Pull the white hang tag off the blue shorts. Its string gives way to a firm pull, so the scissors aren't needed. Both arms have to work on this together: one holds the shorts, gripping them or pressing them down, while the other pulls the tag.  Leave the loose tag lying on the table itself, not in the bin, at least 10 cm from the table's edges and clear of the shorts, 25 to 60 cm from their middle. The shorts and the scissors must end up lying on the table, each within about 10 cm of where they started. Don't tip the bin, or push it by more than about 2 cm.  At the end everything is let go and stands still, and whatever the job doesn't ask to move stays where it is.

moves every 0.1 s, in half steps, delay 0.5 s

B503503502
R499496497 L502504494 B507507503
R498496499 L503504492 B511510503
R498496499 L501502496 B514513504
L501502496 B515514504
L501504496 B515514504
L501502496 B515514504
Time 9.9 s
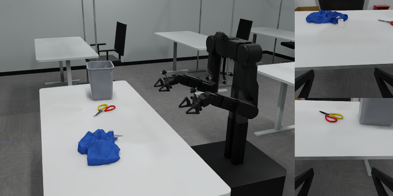C520 R517675778412538471468498595099e623685825 L553672667411533470468500595099e667685693

B515514505
B515515505
B515515504
B515515504
B515514504
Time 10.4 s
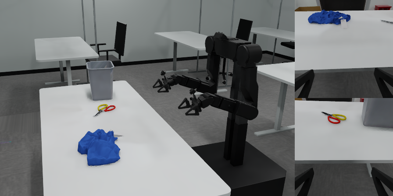C520 R514675772412538470467498594099e620685820 L551672660411533469467500595099e665685689

B515514504
B516514505
B516514505
B516515505
B515515504
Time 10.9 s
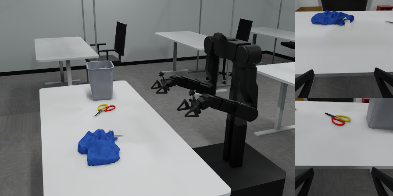C520 R511675765413538469466498594099e617685814 L549672654411533468466500594099e663685683

B515515504
B515514504
B515514504
B515514504
B515514504
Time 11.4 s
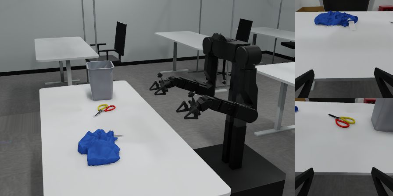C520 R508675757413538468465498594099e613685808 L547672647412533467465500594099e660685677

B515514505
B515514505
B516514505
B516515504
B516515504
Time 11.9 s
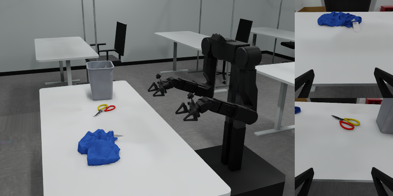C520 R505675750413538468464498593099e610685802 L545672640412533467464500593099e658685672

B515515504
B515514504
B515514504
B515514504
B515514504
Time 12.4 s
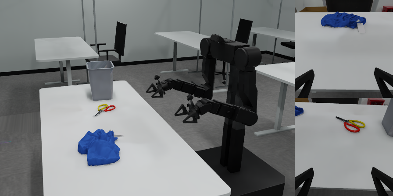C520 R502675743414538467463498593099e607685796 L544672633412533466463500593099e657685666

B515514505
B515514505
B516514505
B516515504
B516515504
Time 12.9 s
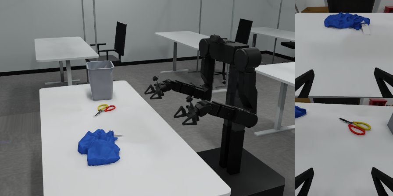C520 R499675736414538466462498593099e603685789 L542672627413533465462500593099e655685661

B515515504
B515514504
B515514505
B515514505
B515514504
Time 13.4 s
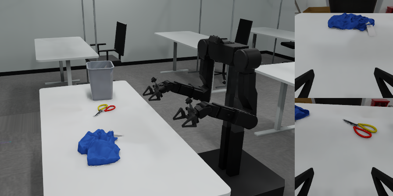C520 R497675729414538465461498592099e600685783 L541672620413533464461500592099e653685655

B515514504
B515514504
B516514504
B516515504
B516515505
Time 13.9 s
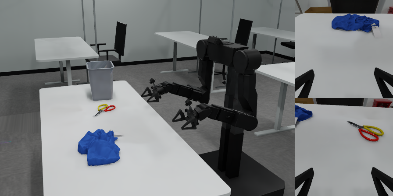C520 R494675721415538464460498592099e597685777 L539672613413533463460500592099e651685649

B515515505
B515514504
B515514504
B515514504
B515514504
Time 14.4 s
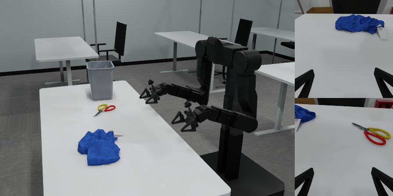C520 R492675715415538463459498591099e594685771 L538672607414533462460500591099e649685644

B515514504
B516514505
B516514505
B516514505
B515515504
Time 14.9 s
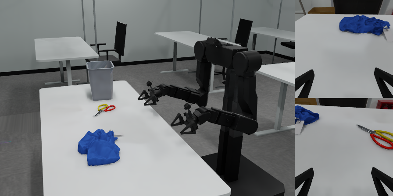C520 R489675707416538462458498591099e591685764 L537672599414533461459500591099e648685638

B515515504
B515515504
B515514504
B516514504
B516514504
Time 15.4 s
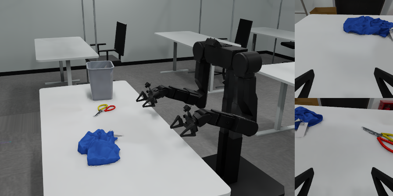C520 R487675699416538461457498590099e588685758 L536672592415533460458500591099e646685632

B515514504
B515514505
B515514505
B515514504
B515514504
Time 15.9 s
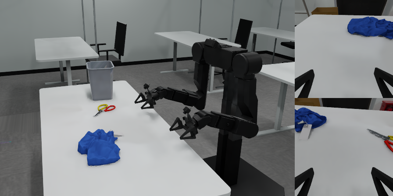C520 R485675693416538461456498590099e586685752 L535672586415533459457500590099e645685627

B516514504
B516514504
B516514505
B512511503
B508508502
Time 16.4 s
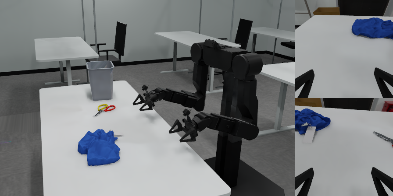C520 R483675685417538460455498589099e582685745 L533672579415533458456500590099e643685621

B504504501
hold
hold
hold
R498500486502500496464 L475494510502504496460
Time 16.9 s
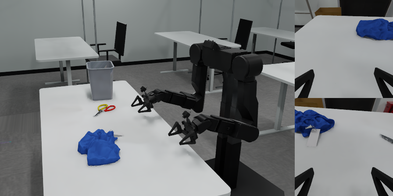C520 R481675678417538459455498589099e580685740 L532672572416533458455500589099e642685616

R497500471504500493464 L453490519502506492460
R492490453502500492479 L429476525501508494460
R493492447500500491500 L421478532503510495460
R493498452502500492500 L427486530504510493460
R492502453504500488500 L428492527505510491468
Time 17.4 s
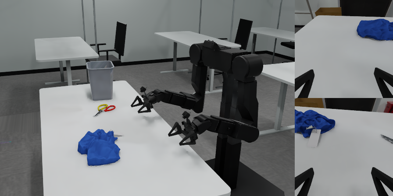C520 R481676678418540459455498589086e579685738 L532673572417536458455500589085e639685615

R489502452504500488500 L424490527503510490488
R487496451502500492500 L426492527503510490500
R489502452503500490500 L424492527504510493500
R489504452504500488500e459492470 L424498527503508490500
R488502453503500490500e454490475 L426500527503508490500
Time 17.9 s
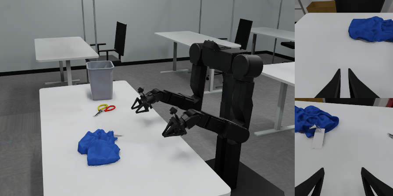C520 R479675669421547462455498590063e574686730 L518669577417542464461501592006e625685612

R485500454506498492500 L423498528505510491500e432472475
R482506460507500490500 L425502525504510488500e433468468
R482504455505500491500 L426500523501512489500
R484504452503500490500 L428504518502510487500
R482508455504500488500e454482477 L426508523505510487500
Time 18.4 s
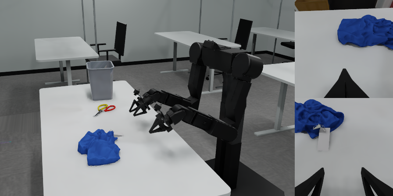C520 R477675657426556464456500590063e565685720 L499667583418550472468502595000e607681608

R481508457504500488500e449480481 L424506531505510489500
R479506458507496490500 L426506527505510489500
R476510468507500490500 L425512525504510488500e436448476
R478510464505500489500 L427510521504508488500e437442473
R482510460504500488500e460476477 L434512516497510487500
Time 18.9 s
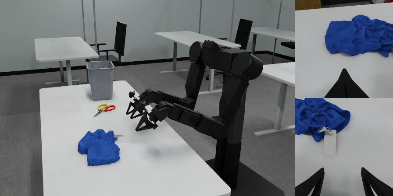C520 R472676649430564468459501591063e557682712 L483667588422559479476503597000e591673603

R483508462503500490500e459476484 L443514511501508489500
R483508471505496494500 L450516515504506488500
R482510487505500494500 L456510520502506492500
R487510491504500496500 L465506516501504494500
R488506487502500496500 L474506512503504495500e475464487
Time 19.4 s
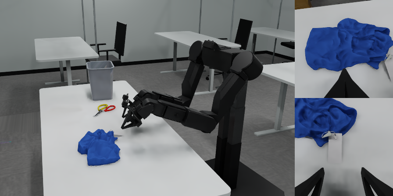C520 R468677642436571470459500591063e548678707 L467668593425564486483501599000e577663601

R490504488e474484503 L477504511502504496500e479466485
R493502487502500496500e473484504 L482502500496504496500
R490500493 L487504491
R487502498 L485504495
R490504497502500496500 L484502501500502496500
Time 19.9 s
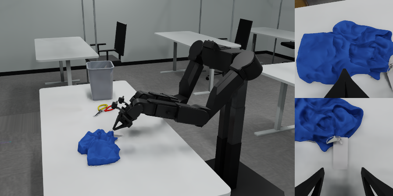C520 R464679637440575472458500591063e542674704 L457670596428569491487499599000e568654600

R493502496 L486500502
R493498496e482488504 L490496506
R496498498e485492508 L495496511e495488493
R494500504 L495498509e496490494
R494500504 L496494498
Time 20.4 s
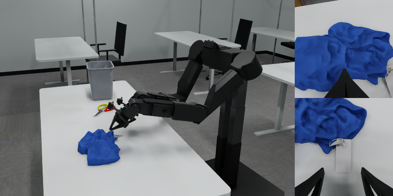C520 R463680634441576473458501591063e538672703 L453671596430571492489500599000e564649598

R495500502 L497492492
R496500503 L497494496
hold
hold
hold
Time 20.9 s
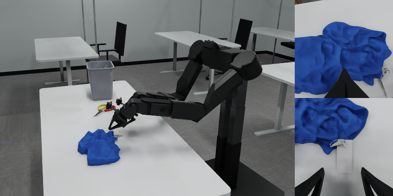C520 R463680634442577472458501591063e536671704 L451671598431572493491500600000e563646598

hold
R488516496 L493510496
R479532492502502501500 L484520496
R479546494 L489534499
R484546492 L497538505
R491540491 L500536513
R493530487 L498530517
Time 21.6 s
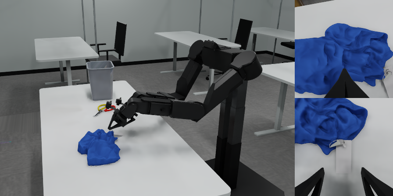C520 R462680633442576472458501591063e536670704 L450671597430571493490500600000e562645598

R496522487e488492496 L497524519
R499518488e490492497 L497520519
R497512492 L497514519e494492499
R494516499 L497512519e495490497
R494516499 L499510506494502499500
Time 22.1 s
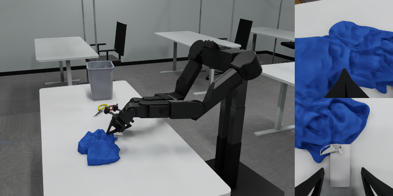C520 R457690633441576475459498591063e534669703 L449677594430571492489500599000e561643597

R495516497501502498500 L501510498
R497512496 L502510501
R503506495 L501508503
R503500495e494496504 L500504504
R503498495e494496504 L500504504
